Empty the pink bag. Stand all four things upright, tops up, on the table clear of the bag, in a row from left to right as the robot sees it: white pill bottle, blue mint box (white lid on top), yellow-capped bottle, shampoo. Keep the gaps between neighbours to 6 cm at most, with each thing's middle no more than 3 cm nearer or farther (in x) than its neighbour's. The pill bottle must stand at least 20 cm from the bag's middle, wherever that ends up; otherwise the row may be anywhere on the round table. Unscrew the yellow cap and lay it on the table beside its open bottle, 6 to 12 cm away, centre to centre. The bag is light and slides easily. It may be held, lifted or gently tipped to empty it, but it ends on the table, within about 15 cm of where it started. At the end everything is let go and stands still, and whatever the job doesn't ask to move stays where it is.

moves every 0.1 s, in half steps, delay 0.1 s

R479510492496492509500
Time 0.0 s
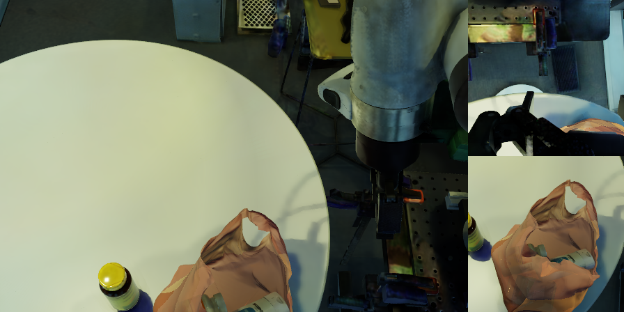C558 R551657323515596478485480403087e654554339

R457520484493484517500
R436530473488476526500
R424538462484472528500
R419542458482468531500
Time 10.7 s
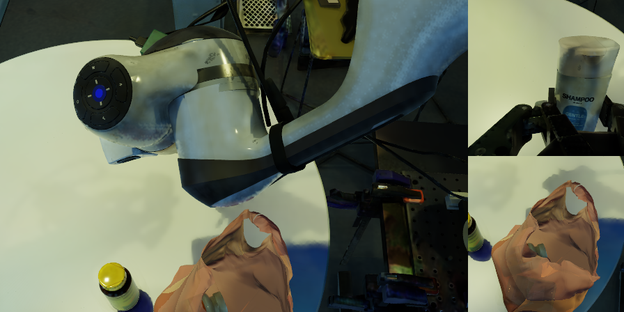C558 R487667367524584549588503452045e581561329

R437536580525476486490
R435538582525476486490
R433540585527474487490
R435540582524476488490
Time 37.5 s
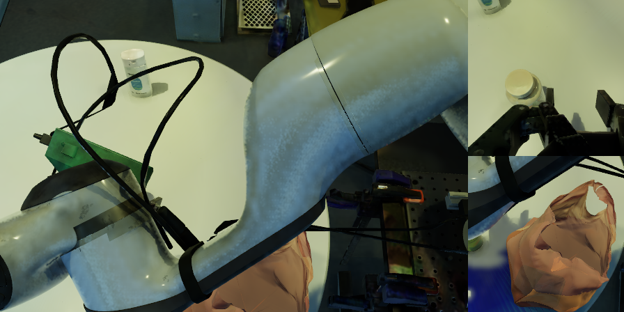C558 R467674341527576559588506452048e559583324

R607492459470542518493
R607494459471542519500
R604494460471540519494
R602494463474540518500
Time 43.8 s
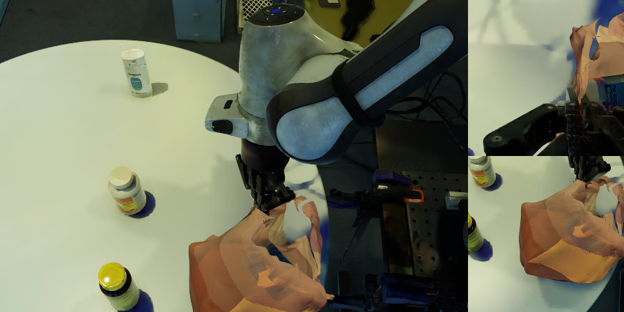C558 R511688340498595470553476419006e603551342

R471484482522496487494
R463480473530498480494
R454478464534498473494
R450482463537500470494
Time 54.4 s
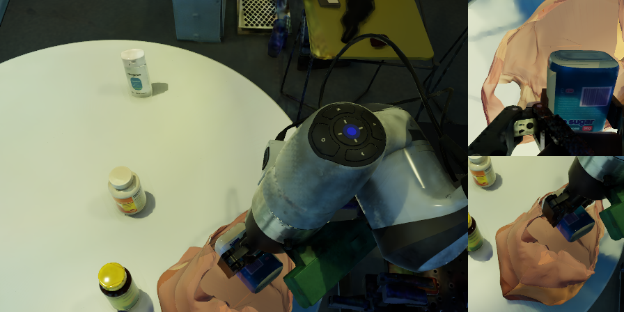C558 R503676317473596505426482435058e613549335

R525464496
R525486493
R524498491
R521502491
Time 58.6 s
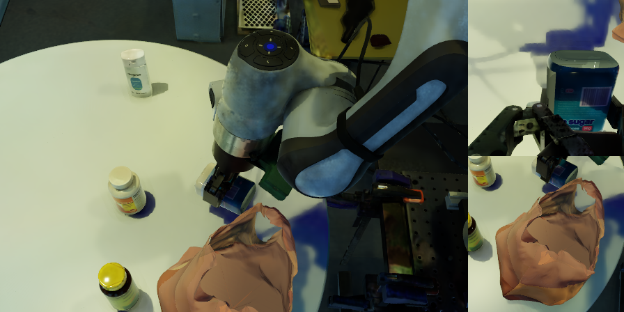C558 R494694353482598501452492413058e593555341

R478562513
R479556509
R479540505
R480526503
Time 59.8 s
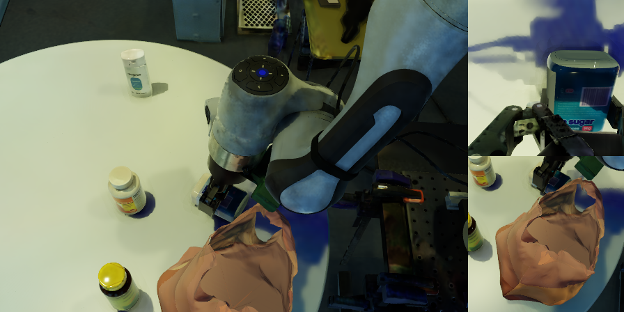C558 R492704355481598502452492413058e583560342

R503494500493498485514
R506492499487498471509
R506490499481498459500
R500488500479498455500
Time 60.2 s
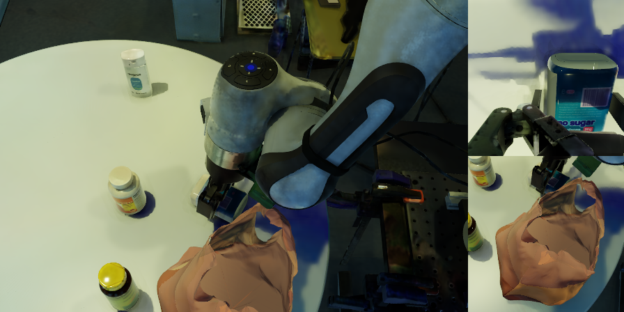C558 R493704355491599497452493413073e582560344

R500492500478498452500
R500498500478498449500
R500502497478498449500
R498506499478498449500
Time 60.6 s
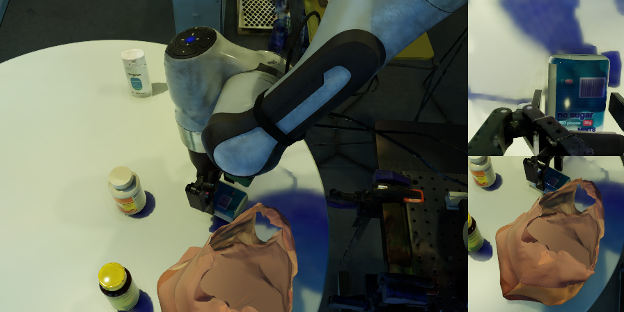C558 R494701355514598485451494413073e577565346

R497508500478498449500
R496508502479498447500
R496510502479498447500
R495510504481498449500
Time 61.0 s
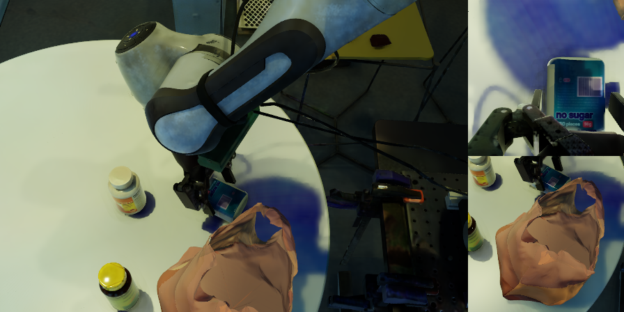C558 R494702354537589475451495413073e567574350

R495512504481500449500
R495512506482500447500
R494510508484500454500
R493510510490500460500
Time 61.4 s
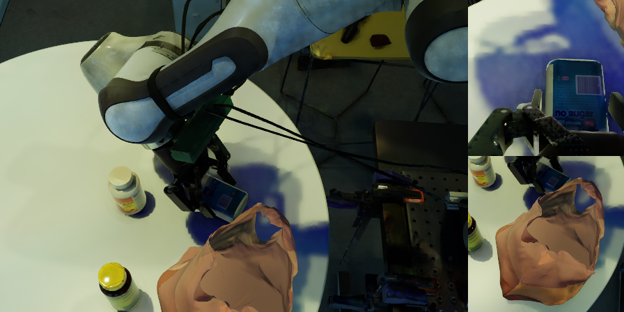C558 R495703353557575465452496413072e556589354

R491506509496500472500
R492500507500500483500
R495492506504500488500
R498486506506502492500
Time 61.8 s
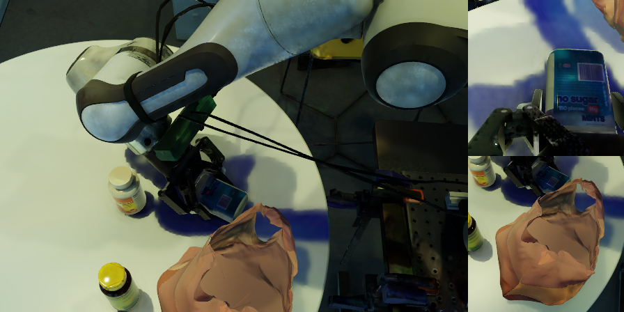C558 R494705354563568462452496412072e551600356

R504484505506502492460
R508486506506502492460
R508492506508502493460
R506498505506502495460
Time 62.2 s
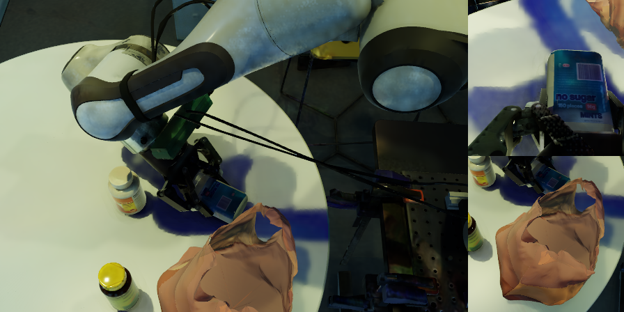C558 R493703354564567462452497413058e551601357

R505482506505500496460
R505462506505500496460
R502444507504498498460
R502432507
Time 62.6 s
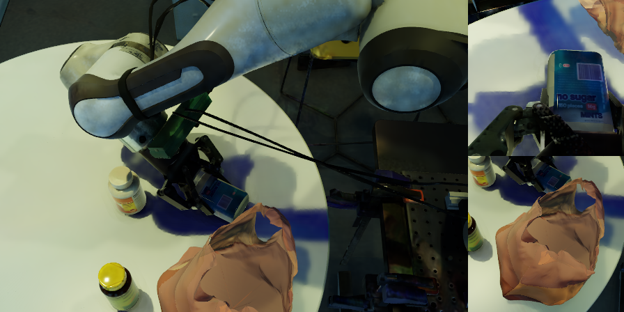C558 R494701353565566462451499413058e551600357

R502444507
R505462506
R506478505
R509490504
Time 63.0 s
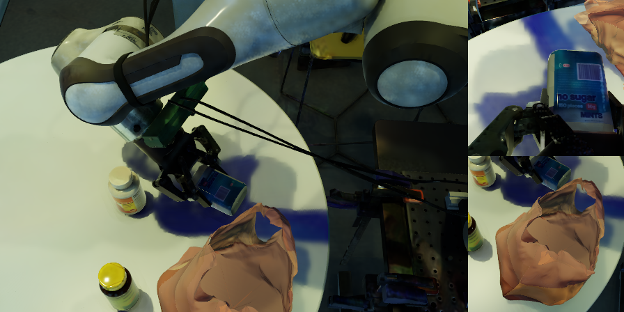C558 R493694354565566462451499413058e551599356

R509494504
R509494504
R509494504
R509494501
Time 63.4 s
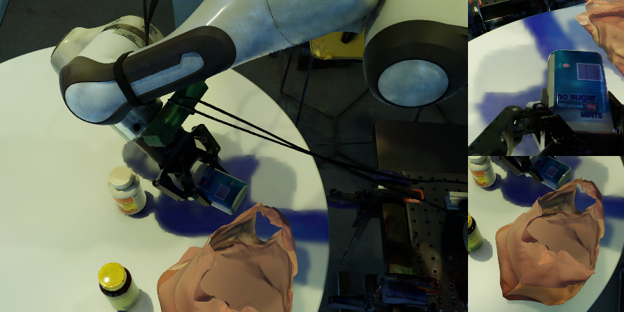C558 R493694354565566463451500413058e552598356

R507494500
R506496499
hold
hold
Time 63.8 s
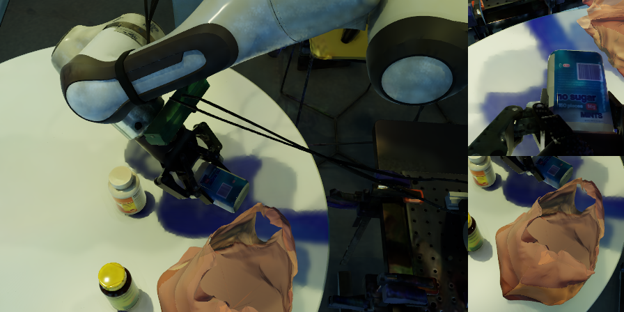C558 R494693354566566464451500413058e552597356

R498506499
R497506500
R494506501
R496504502
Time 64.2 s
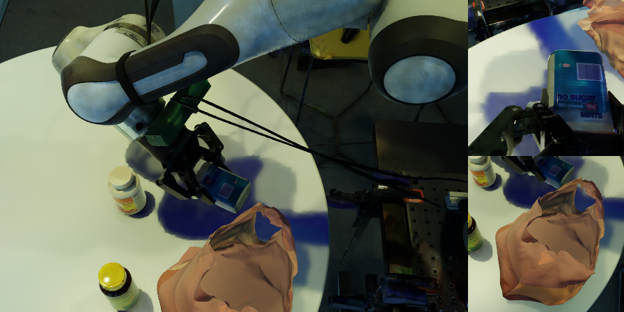C558 R494693354566566464451501413058e552597356

R496504502
hold
hold
hold
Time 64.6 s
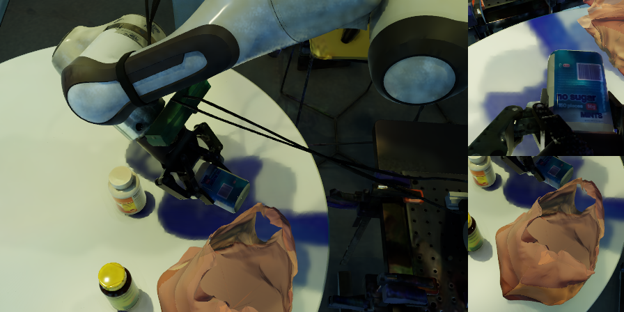C558 R494693354565567464451501413058e552596356

hold
R492492504502496514490
R483482510504490528490
R478470513508486540490
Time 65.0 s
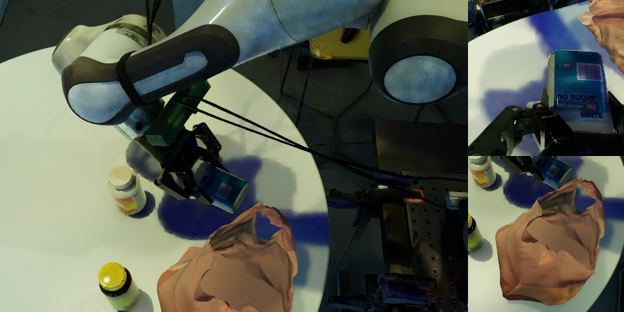C558 R492694355562570465453498412058e554594355

R479456515509484546490
R479454515509482549490
R481460516508482550490
R480472517506482549490
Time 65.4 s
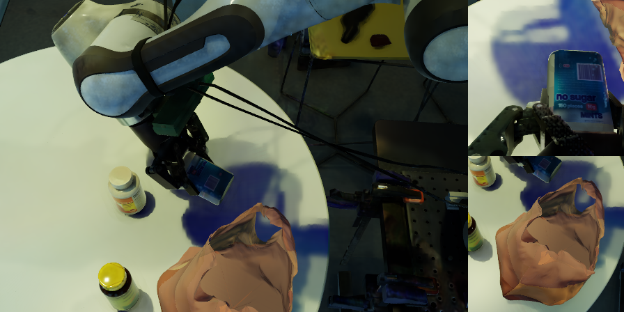C558 R485690359545585474462491408058e560582353

R477482521507482548490
R473490523507482548490
R468494524509482549490
R464496526509482549490
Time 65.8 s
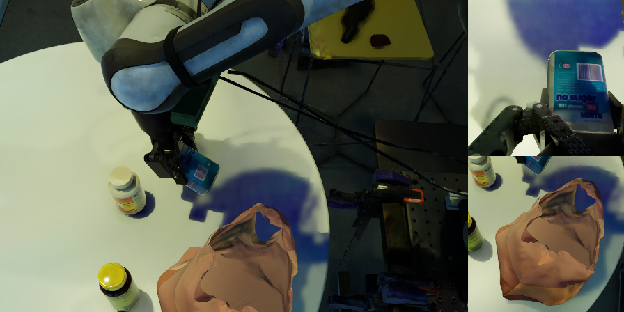C558 R478688362523595481474487404058e568573351

R463496527508482550490
R459496529506482549490
R458496531506484549490
R454496529503484550490
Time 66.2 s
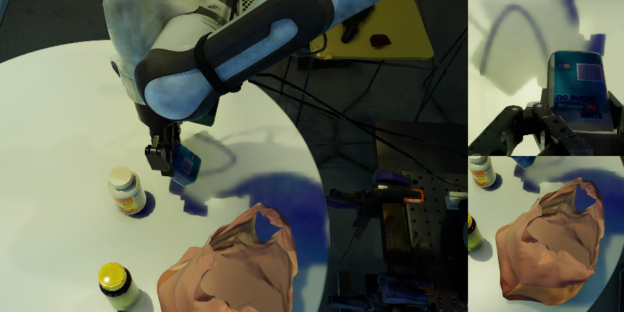C558 R470689368499599488487488402058e573568351

R451496523503484550490
R451498519502484548490
R450498518502484548490
R452496515500486544490
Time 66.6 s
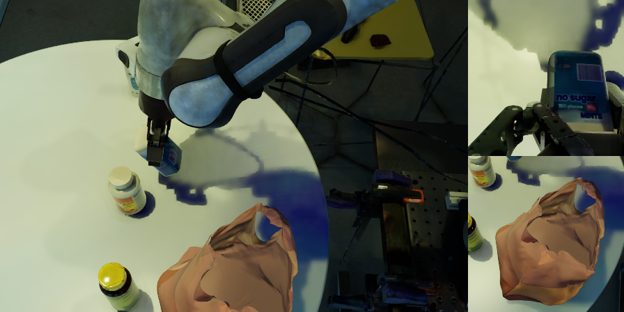C558 R462689373475596491500490400058e576566353

R454496516501486543490
R455498517500488537490
R454500516501490536490
R455504514498490533490
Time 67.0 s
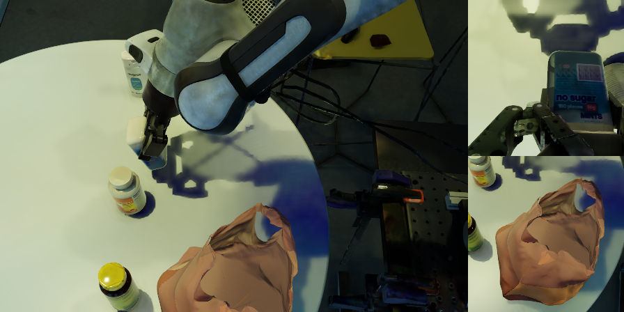C558 R457689376457590491509494401058e576567358

R453506513499492532490
R459506512497492528490
R462506512497494528490
R464506508497494525490
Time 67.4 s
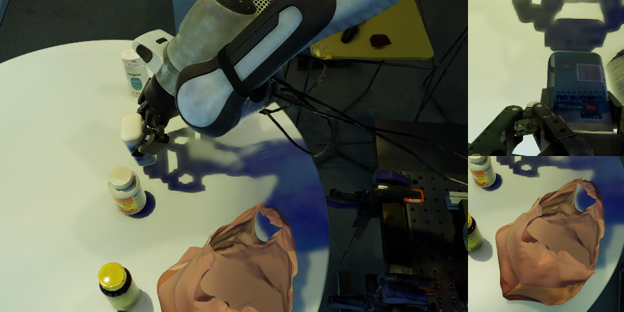C558 R453689378445583490515499401058e576571365

R468508506495496524490
R471508506495496521490
R471506506495498521490
R474508506494500515490
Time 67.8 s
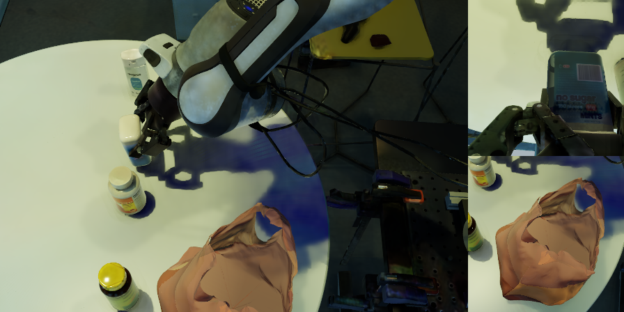C558 R451692379438578489520502402058e576575374

R476510505493502512490
R478510503494502508490
R478508503492502507490
R478506503494502505490
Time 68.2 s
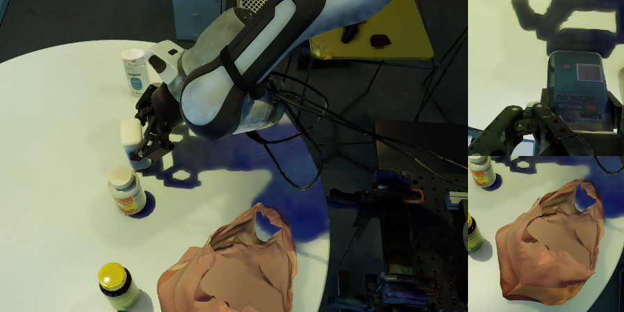C558 R452695379437576488520502402058e576579379

R476504505494504505490
R478504506494504505490
R478504506494504505490
R478504506494502505490
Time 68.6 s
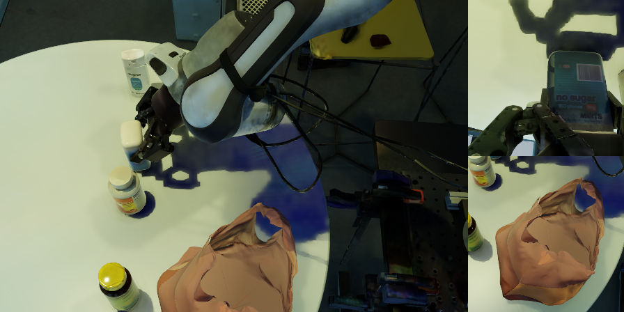C558 R451695379436576489520503402058e576579379

R479504505492502504490
R479504505492502504490
R481504506492502504490
R481504506493502502490
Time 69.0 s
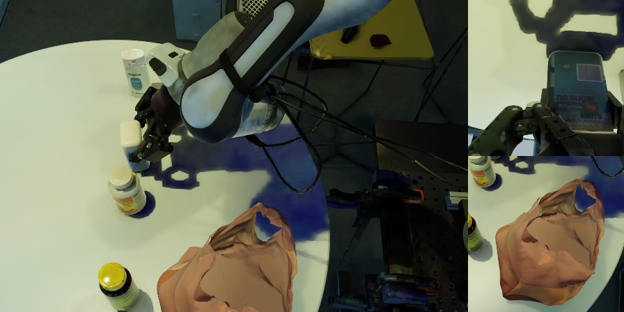C558 R450695379435575488520502402058e576580380

R485504507
R490504503
R497504498
R502504497
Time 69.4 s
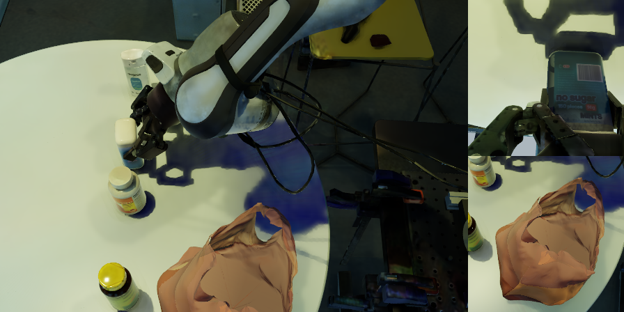C558 R448695380434574488518500402058e575582382

R505504496
R505504496
R505504496
R505504496
R505504496
R505504496
R506504495
R506504495
R506504495500500500519
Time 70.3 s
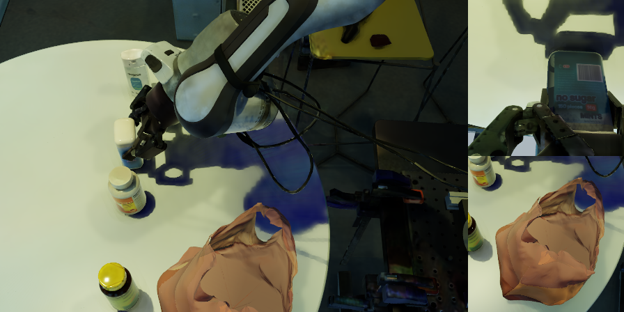C558 R448695380434574488519500402058e575583382

R506504495500500500519
R514494498500500500519
R519478504502500501512
R523454512
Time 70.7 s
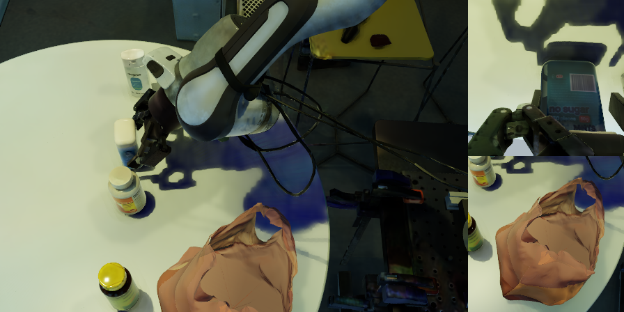C558 R450698378436575486520498402077e575583383

R527436514
R532422511504504501500
R537416507504504498500
R537414497504506495500
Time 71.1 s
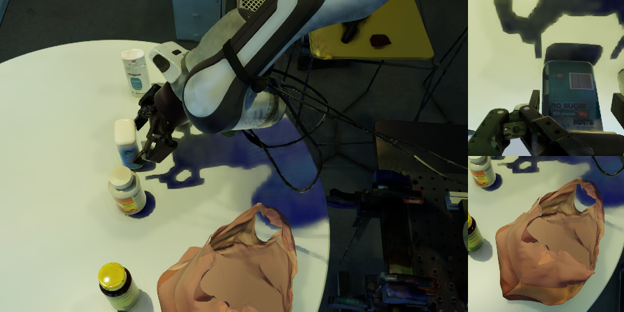C558 R452694379435575485520498402077e579579382

R534414490503510492500
R526422484503512492500
R520432483504514491500
R513438479504514491500
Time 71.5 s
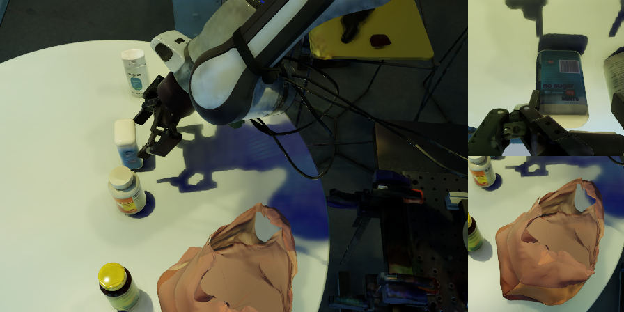C558 R456687377439578485519496402077e581572376

R508442479504516491500
R504438478504516491500
R504436478504516491500
R501436471503516490500
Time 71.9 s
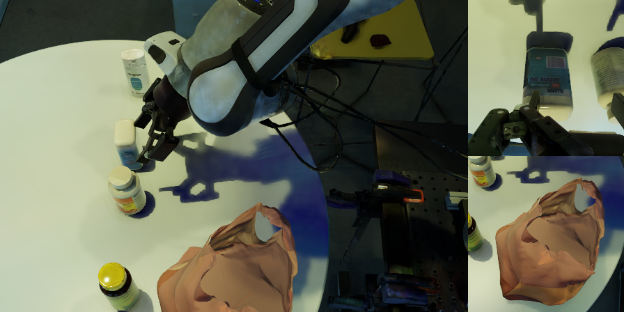C558 R456685372444582488515495401077e580567365

R499436464503518490500
R497438453502518487500
R493440442503520485500
R492440427503522482500
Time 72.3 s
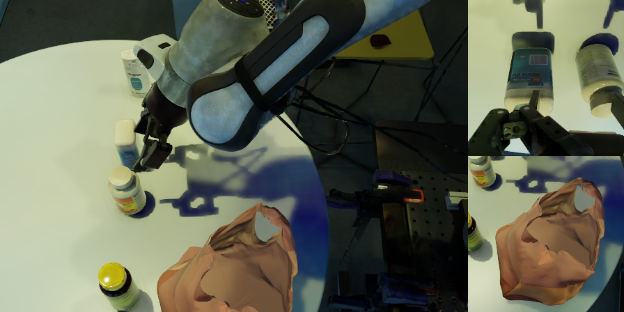C558 R457682366452587492508495400077e580563354

R487438416501524481500
R483442428501522486500
R482444427499522487495
R481448424499522484495
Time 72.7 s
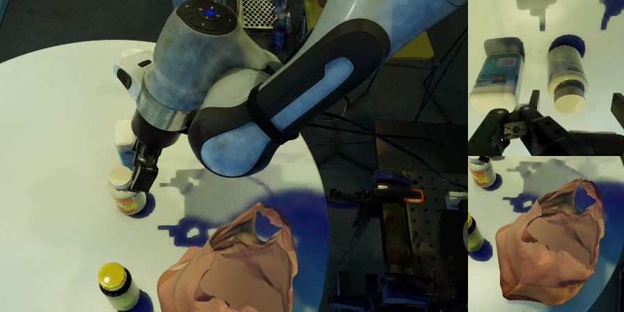C558 R457679353462592496499495400075e581562344

R480452426499522484500
R477450416499522482500
R475452409499524482500
R472456410500522483500
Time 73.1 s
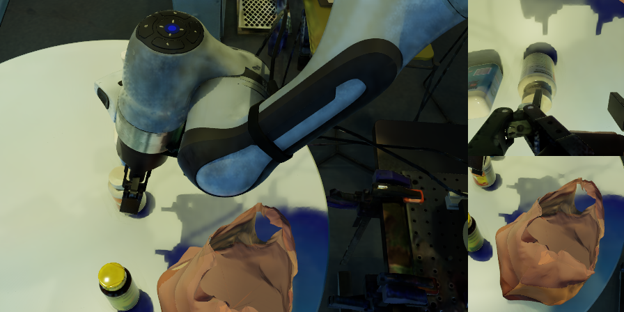C558 R458676342475597498490495401071e580562339

R467460406500522483500
R464464404500522483500
R462468423499520487500
R460470429501518488500
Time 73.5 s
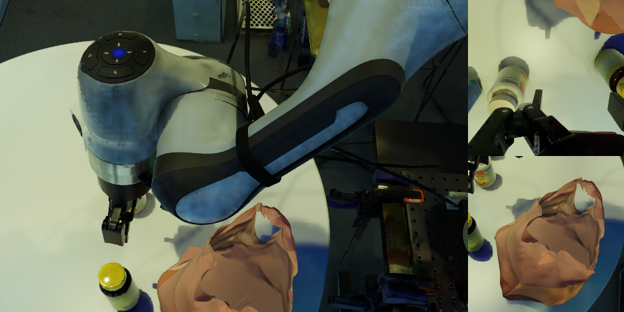C558 R458673328487599499480497402071e577564335

R463470436501518488500
R463470438501516491500
R465470447501514496500
R467472451500512497500
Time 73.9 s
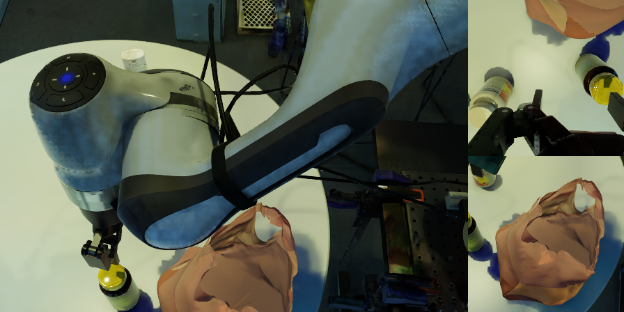C558 R457672321495600500474499403071e573567332

R470472456500510497500
R471472459500510500500
R472470460500508500500
R472472460499508502500
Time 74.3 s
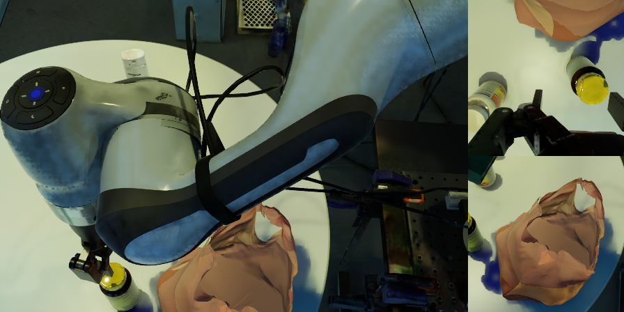C558 R456672317500600501471501404071e570569330

R474472461499508502500
R474472461499508502500
R476472462499508502500
R476474468498506503500
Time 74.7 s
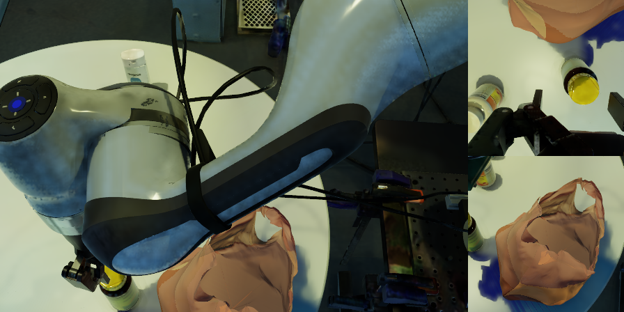C558 R456671315502600501470502405071e569571329

R478476472496506505500
R478476476498506506500
R479476477497506508500
R479476477497504508500
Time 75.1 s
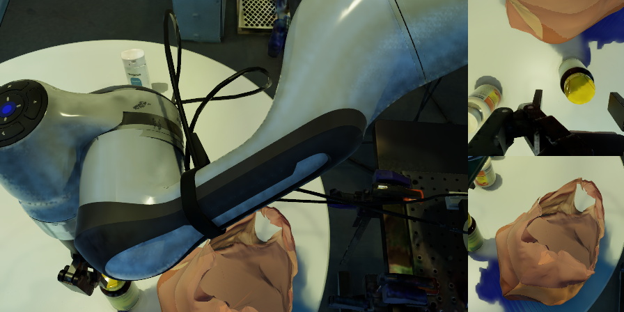C558 R456671314503600502469502405071e568572328

R481476479497504508500
R484478478496504505500
R487486483
R494494491
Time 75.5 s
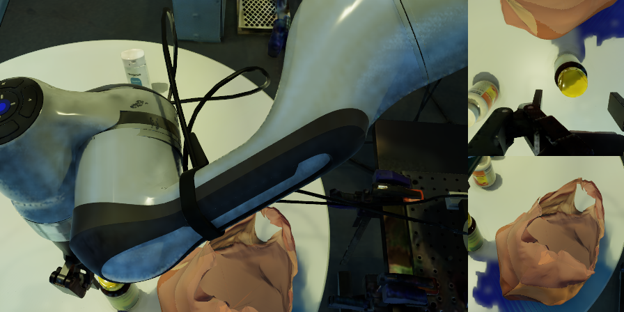C558 R453668311500600501468501405071e568572328

R498500496
hold
R502504501
hold
